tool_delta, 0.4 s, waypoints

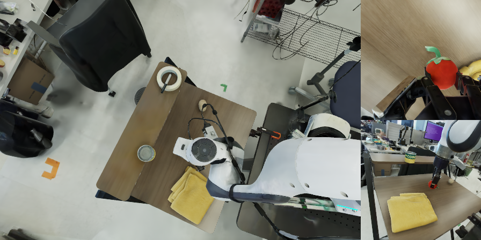R 57 886 35, -2 100 -1, 40 0 -92, 39. Camera 949, 0 97 22, 100 0 0

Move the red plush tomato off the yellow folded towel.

R421504501500502530461
